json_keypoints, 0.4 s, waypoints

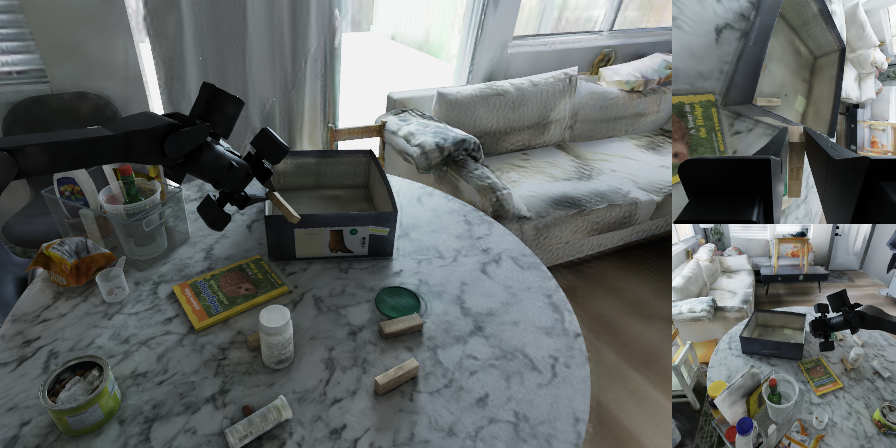R 613 -39 185, 74 -5 -67, 61 -36 71, 11. Camera 136 -510 565, 69 46 -56, 57 -82 2
{"arm": {"points": [523.2, -33.0, 265.0, 603.0, -33.1, 174.0, 622.0, -44.4, 196.0]}}

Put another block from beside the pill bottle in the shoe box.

{"arm": {"points": [577.6, 26.6, 263.6, 679.9, 39.0, 201.4, 687.2, 25.1, 213.8]}}
